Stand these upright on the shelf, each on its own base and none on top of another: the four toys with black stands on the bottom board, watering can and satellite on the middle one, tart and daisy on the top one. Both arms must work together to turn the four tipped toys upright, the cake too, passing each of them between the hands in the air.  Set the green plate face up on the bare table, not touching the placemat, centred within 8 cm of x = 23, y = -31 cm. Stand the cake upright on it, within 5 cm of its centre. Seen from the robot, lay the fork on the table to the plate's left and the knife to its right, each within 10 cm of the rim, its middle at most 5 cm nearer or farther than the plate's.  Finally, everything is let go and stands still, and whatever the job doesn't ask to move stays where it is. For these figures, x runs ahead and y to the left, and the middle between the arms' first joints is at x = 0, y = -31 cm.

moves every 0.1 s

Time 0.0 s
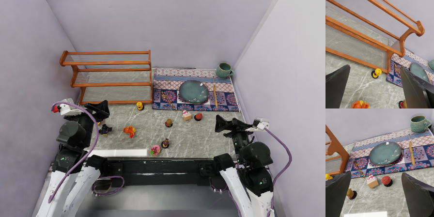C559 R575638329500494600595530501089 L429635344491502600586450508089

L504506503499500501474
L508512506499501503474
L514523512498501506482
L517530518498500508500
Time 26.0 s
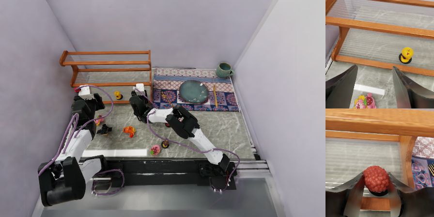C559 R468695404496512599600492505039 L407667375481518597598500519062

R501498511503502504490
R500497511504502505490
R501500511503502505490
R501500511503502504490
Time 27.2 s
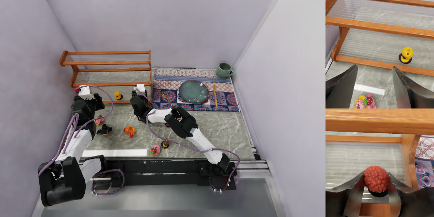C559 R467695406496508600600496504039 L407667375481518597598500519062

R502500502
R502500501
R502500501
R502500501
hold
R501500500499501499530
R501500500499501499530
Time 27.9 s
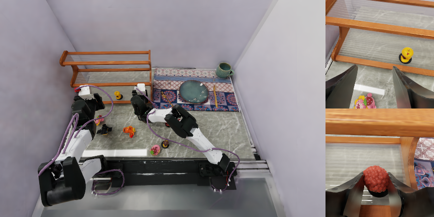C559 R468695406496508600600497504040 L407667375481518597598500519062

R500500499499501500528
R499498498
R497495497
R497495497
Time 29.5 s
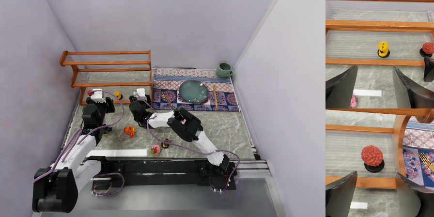C559 R471692393498511599600492503068 L424667372495515599600501505062

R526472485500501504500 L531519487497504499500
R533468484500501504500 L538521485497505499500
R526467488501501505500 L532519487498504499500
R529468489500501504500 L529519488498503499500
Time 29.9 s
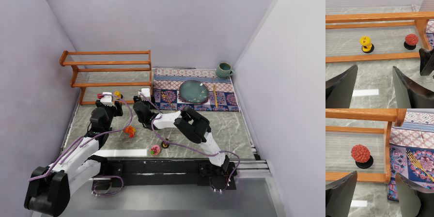C559 R478685388498512599600494503068 L437670369504516599600501496062

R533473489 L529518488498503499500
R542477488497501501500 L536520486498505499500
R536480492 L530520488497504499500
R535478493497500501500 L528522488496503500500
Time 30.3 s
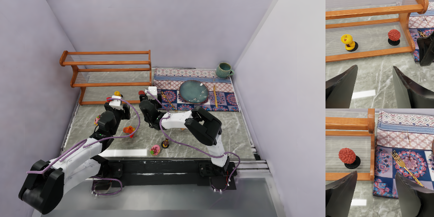C559 R487680386500514599600494500068 L448671366512515598599501488062

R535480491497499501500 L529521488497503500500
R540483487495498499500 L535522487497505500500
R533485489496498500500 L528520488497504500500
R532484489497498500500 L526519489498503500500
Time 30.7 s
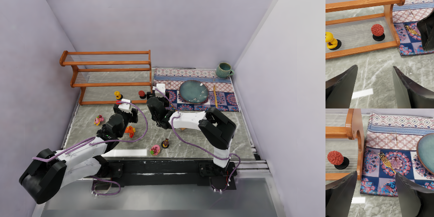C559 R498673384502516599600494499068 L459674363520516597598501480062

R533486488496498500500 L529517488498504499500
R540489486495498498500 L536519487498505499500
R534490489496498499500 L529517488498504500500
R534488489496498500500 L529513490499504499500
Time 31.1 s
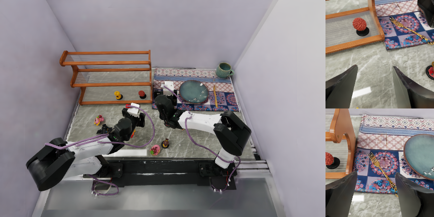C559 R508666381502518598600495499068 L471679359527518594596502472062

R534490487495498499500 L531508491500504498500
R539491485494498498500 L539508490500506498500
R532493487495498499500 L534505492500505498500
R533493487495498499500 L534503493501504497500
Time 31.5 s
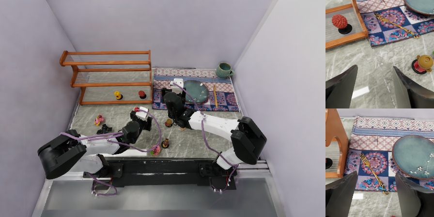C559 R518660379503519598600496498068 L482683356535519592593502464062

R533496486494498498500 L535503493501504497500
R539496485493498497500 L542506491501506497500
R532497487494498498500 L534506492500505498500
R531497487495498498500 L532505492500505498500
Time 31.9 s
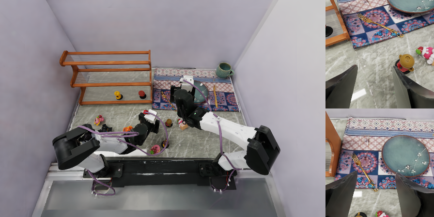C559 R528654377504522598600496497068 L494685354541519589591502458062

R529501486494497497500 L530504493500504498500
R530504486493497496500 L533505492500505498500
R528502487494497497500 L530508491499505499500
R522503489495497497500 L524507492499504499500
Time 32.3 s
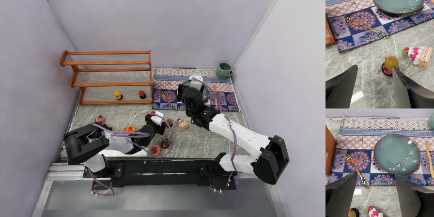C559 R536650375505524597600496496068 L502686352546518587588502453062

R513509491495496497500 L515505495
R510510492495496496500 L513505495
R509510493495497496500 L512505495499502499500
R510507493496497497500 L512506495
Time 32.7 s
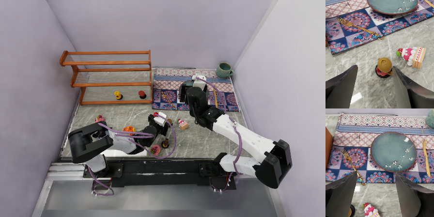C559 R540650373504527596600495497068 L506686351549517586587501451062

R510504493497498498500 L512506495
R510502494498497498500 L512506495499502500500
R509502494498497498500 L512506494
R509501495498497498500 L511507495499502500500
